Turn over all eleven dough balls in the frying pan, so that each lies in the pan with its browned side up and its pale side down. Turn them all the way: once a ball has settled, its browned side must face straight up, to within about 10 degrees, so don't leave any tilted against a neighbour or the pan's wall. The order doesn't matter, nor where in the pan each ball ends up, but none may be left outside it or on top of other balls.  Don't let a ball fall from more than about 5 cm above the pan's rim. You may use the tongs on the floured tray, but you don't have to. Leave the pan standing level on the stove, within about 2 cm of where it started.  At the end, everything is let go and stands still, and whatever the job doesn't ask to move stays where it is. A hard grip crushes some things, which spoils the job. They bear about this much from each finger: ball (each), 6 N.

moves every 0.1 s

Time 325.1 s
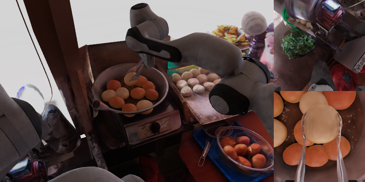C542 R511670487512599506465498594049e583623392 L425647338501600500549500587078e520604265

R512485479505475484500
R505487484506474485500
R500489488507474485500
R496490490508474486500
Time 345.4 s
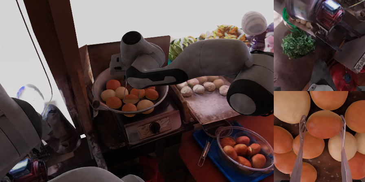C542 R496679472499593536400500495058e585607378 L425647338501600500549500587078e520604265

R495513504503502500500
R496511505503502500500
R496509506503502500500
R496507506503501500500
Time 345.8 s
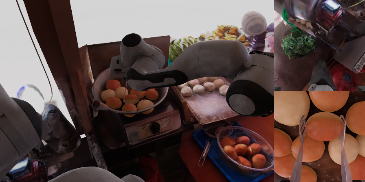C542 R496681471499593536400500496058e585607378 L425647338501600500549500587078e520604265

R496505506503501500500
R496505506503501500500
R496505506503501500500
R495505506503501500495
R496504506503501500495
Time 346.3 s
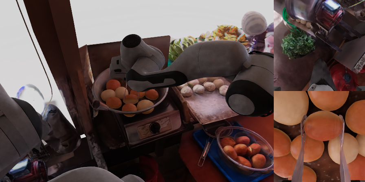C542 R495682472498593537400500496054e585607378 L425647338501600500549500587078e520604265

R497503505502501499495
R497501504501501499495
R497499503501500500495
R497498503501500500495
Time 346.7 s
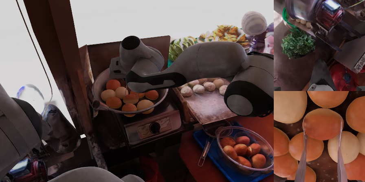C542 R495683473499592538400500497049e584608378 L425647338501600500549500587078e520604265

R498498502500500500495
R499499501500500500495
R500500500500500500509
hold
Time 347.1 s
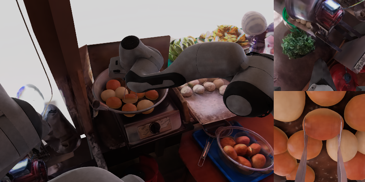C542 R494683473499592539400500497048e584609379 L425647338501600500549500587078e520604265

hold
hold
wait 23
R501484496503500500500
R501470493507500500500
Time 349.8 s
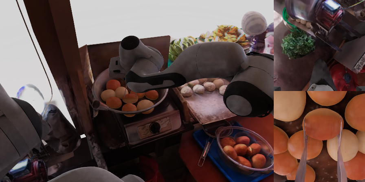C542 R494682473499592540400500497049e584608378 L425647338501600500549500587078e520604265

R501454490511501500500
R500444487514500501500
R498447495515500501500
R497455505516500501500
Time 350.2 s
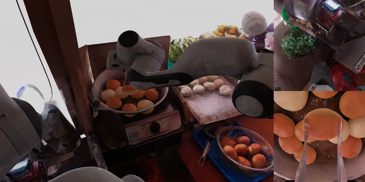C542 R494666472500585553400501497049e586603373 L425647338501600500549500587078e520604265

R494473522516500501500
R490488536516500501500
R485498545517499502500
R479502551518499502500
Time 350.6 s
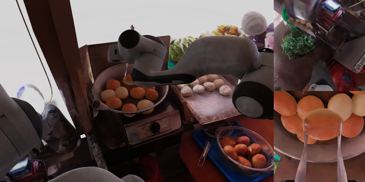C542 R495660480500576565400501498049e586603373 L425647338501600500549500587078e520604265

R474505553519498501500
R471505553519498501500
R471509548519498501500
R472512544520498501500
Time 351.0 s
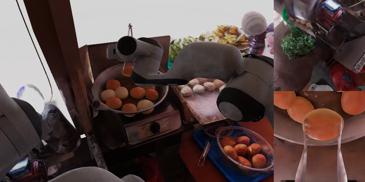C542 R492662494500564577400501498049e580612377 L425647338501600500549500587078e520604265

R475525530520498501500
R478536517520498501500
R481544503519498501500
R483546493519498501500
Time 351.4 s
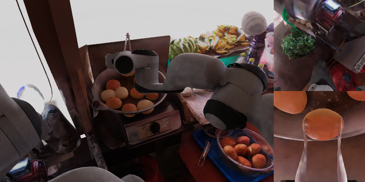C542 R490670499500550587400501499049e574620378 L425647338501600500549500587078e520604265

R487540489517498501500
R490535487516497501500
R492525490512497500500
R494518493509498500500e489513491
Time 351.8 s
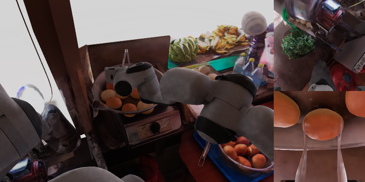C542 R488682495499533594400501499049e566627372 L425647338501600500549500587078e520604265

R494510497505498500514e494509497
R495505500502498500508
R496503501
R496503500501499500495
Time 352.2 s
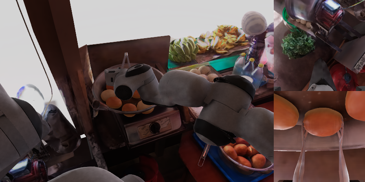C542 R488683495498531595400501498057e566628372 L425647338501600500549500587078e520604265

R495504500
R495504499501499500495
R495504499
R495504500
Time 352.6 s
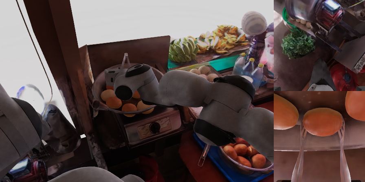C542 R487683495498531595400501498056e566628372 L425647338501600500549500587078e520604265

R495503500
R496502501
R497500501
R498499502
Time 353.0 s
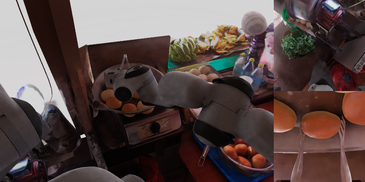C542 R486684494498530595400501497057e565628372 L425647338501600500549500587078e520604265

R499482507495500500500
R500466511489500500500
R501452517480500500500
R503441520473501500500
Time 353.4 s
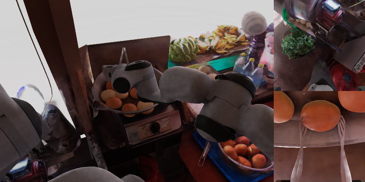C542 R485678498498538592400501498057e568627375 L425647338501600500549500587078e520604265

R511442512471505500500
R517447501472508501500
R522468484474512502500
R525487470476515502500
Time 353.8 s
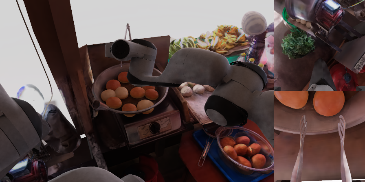C542 R491662501507559581400499510057e576621382 L425647338501600500549500587078e520604265

R522499467476517502500
R521504469476518503500
R521503472477518505500
R522501475478518506500
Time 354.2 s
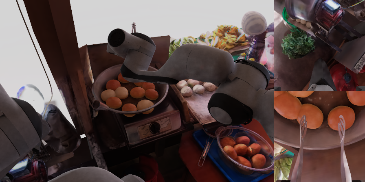C542 R498663494521573565405500531057e577618381 L425647338501600500549500587078e520604265

R521500477478519508500
R521500478479519510500
R518500478479519511500
R517501479480519512500
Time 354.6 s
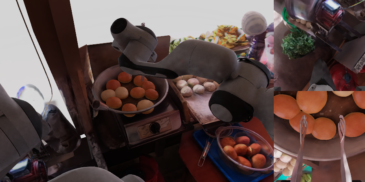C542 R505664491527582550412500548057e578618382 L425647338501600500549500587078e520604265

R515501478480519513500
R514502478481519514500
R511502479481519515500
R509502479482519516500
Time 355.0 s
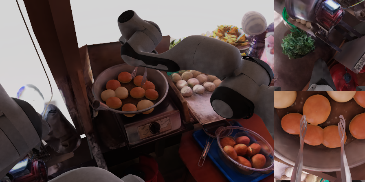C542 R511666488526592529427499569057e580618386 L425647338501600500549500587078e520604265

R508502478482519517500
R507501477483519518500
R505502477484519518500
R503502475484519518500
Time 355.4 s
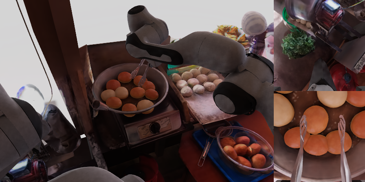C542 R514669487516598514445497583057e584617388 L425647338501600500549500587078e520604265

R501503474485519519500
R498504474486519520500
R496504473488519521500
R496505472490519522500
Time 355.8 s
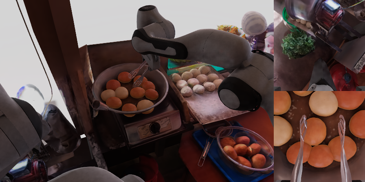C542 R515672485504600504463498593057e587614389 L425647338501600500549500587078e520604265

R494506470491518522500
R493507468491518522500
R491510469492516521500
R491511472493514520500
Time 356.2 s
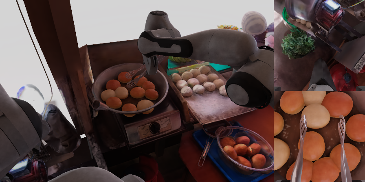C542 R512677483484599500485497599057e591609386 L425647338501600500549500587078e520604265

R491510474495511518500
R493505476495507514500
R496502477496504512500e517482492
R497499478496502511500
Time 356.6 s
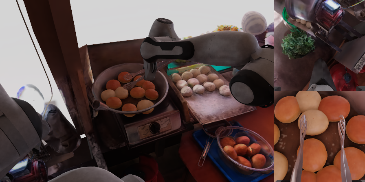C542 R511682481475597501494498600057e592607385 L425647338501600500549500587078e520604265

R498498480497501511500
R499498480497501511500
R498499480497500510500
R498498479497499510500
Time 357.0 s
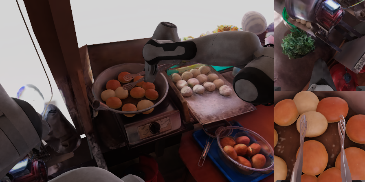C542 R511685480468595501500499600057e594605386 L425647338501600500549500587078e520604265

R497496480498498508500
R498493481498497507500
R497490482499496506500
R497489482499496506500
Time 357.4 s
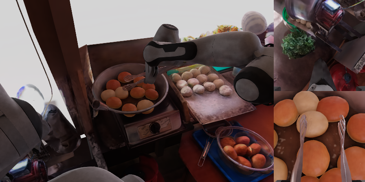C542 R511686480467594501501499600057e595605385 L425647338501600500549500587078e520604265

R497489483499495506500
R497490483498495506500
R499492485499496504500
R501495489499497502500
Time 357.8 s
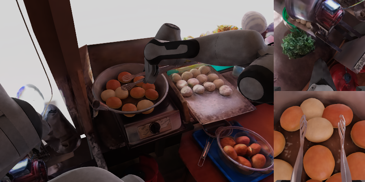C542 R510683477463593499498500600057e596603384 L425647338501600500549500587078e520604265

R502499493
R501502497
R500503501
R499503503
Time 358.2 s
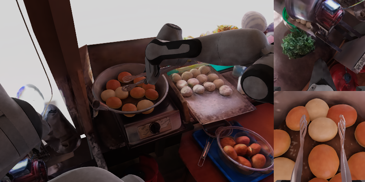C542 R511683475462593498496500600057e597601383 L425647338501600500549500587078e520604265

R498502503
R498501503
R497501503
R497501503
R497501503
R497501503
R497501503
R497501503
R498501502
R498501502
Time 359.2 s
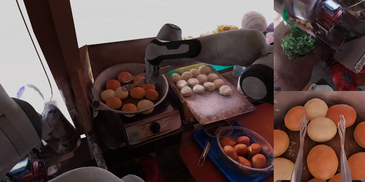C542 R511684475462593499496500600057e597602384 L425647338501600500549500587078e520604265

hold
hold
hold
hold
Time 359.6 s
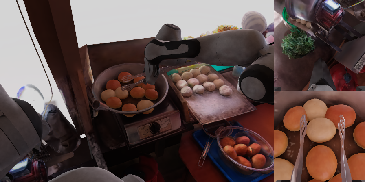C542 R510684476462593499496500600057e597603384 L425647338501600500549500587078e520604265

R501499498
R499510498
R496519497
R496520497500501499500
R494522498
R493521499
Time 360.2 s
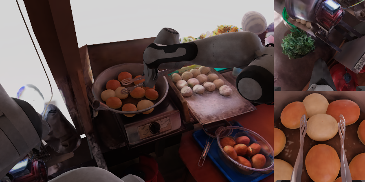C542 R510689475463593498497501600057e595604385 L425647338501600500549500587078e520604265

R493518499
R493515499
R494509499
R494507500
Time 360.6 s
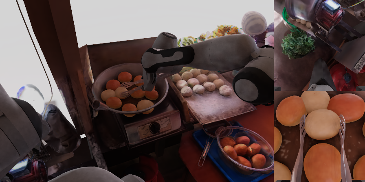C542 R508694475463593498497501600057e594606386 L425647338501600500549500587078e520604265

R494506500
R493507500
R493509500
R494508500
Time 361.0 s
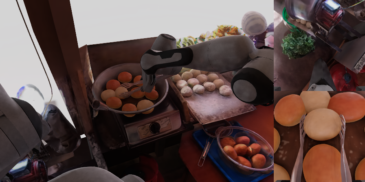C542 R508696475463593498497501600057e593607387 L425647338501600500549500587078e520604265

R495507500
R496504500
R496501500
R497500500
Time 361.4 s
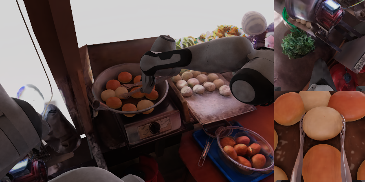C542 R507697475463593498497501600057e592608387 L425647338501600500549500587078e520604265

R497500500
R497500500501500500495
R499501500500500500495
R500501500500500500495
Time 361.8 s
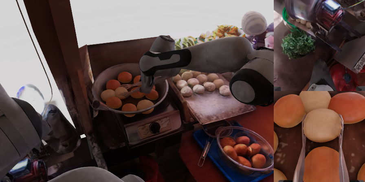C542 R506697475463593499497500600052e592608387 L425647338501600500549500587078e520604265

R501501501500500500495
R501500501500500500495
R501500501500500500495
R501500501500500500495
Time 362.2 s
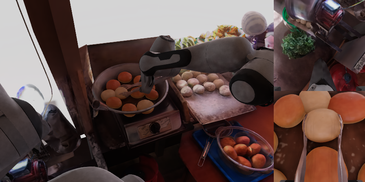C542 R506697475462593499497500600050e592608387 L425647338501600500549500587078e520604265

R501500501500500500495
R501500500500500500509
hold
hold
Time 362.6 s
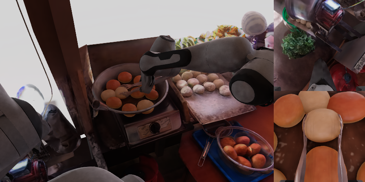C542 R506697475463593499498500600050e592608387 L425647338501600500549500587078e520604265

hold
R498483499500499494500
R496466499500499489500
R493445499501499482500
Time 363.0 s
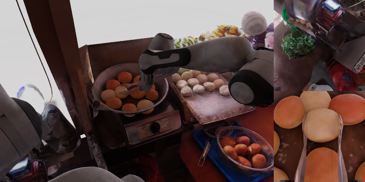C542 R506695475465594498496501600050e592608387 L425647338501600500549500587078e520604265

R492431500501500477500
R496431498502497475500
R501438499503493475500
R508460501504489477500
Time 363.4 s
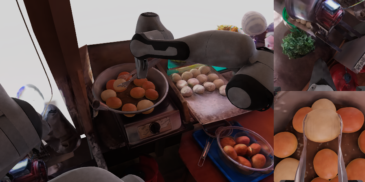C542 R503672472487599497488501599050e588609384 L425647338501600500549500587078e520604265

R512479504505486478500
R511492506506483480500
R510496507506480480500
R507494506507480481500
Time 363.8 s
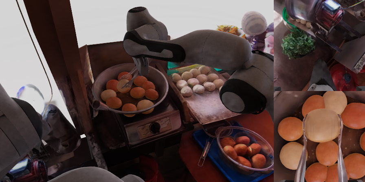C542 R504669471505600501470501595050e584612384 L425647338501600500549500587078e520604265

R505491506508480481500
R503489505509480482500
R503488504510479482500
R502488504510479483500
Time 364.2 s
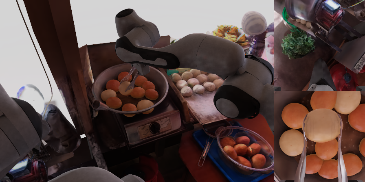C542 R502667470518598511449500586050e580615382 L425647338501600500549500587078e520604265

R501488503511480483500
R501488503512480483500
R500488503513480484500
R499489503514480485500
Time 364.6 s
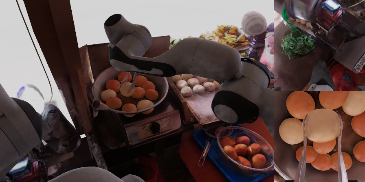C542 R498665468527593526431500572050e577616379 L425647338501600500549500587078e520604265

R498491502514480486500
R499493501515479487500
R501493499515479488500
R504491496515479489500
